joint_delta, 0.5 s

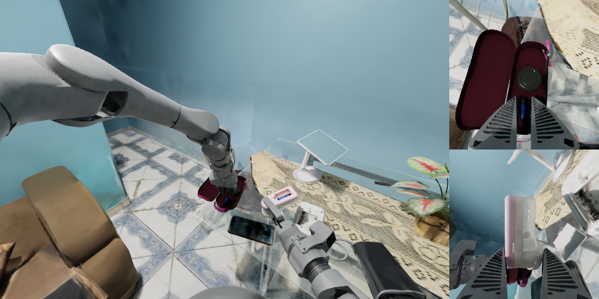R joints -40 -67 -107 -134 110 73 -1, 335 -145 99, 95 22 -21, -10 -42 -90, 73. L joints -32 15 130 -81 -150 25 35, 471 4 48, 35 -11 -93, -30 -95 0, 26. Base. Camera -119 24 604, 87 -1 -50, -1 -100 1

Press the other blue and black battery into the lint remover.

R500500500500500500500466 L505505503496526500485496 B500500500
